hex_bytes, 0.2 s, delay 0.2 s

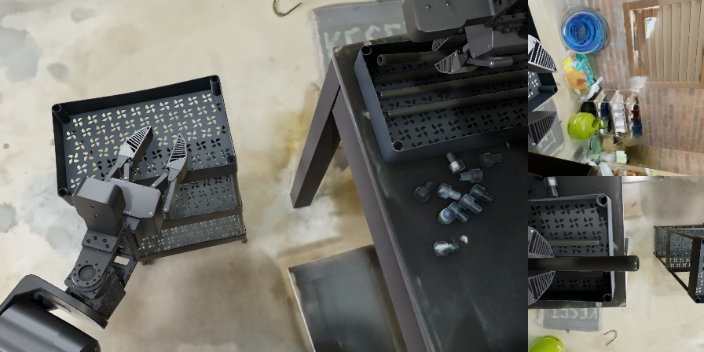R 241 561 381, -10 97 24, -19 -25 95, 13. L -148 673 310, 25 21 94, 97 0 -26, 42. Camera 1467, 0 94 35, 100 0 0

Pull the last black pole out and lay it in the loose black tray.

7857959998C67337F6FFF8008008008008008008D8
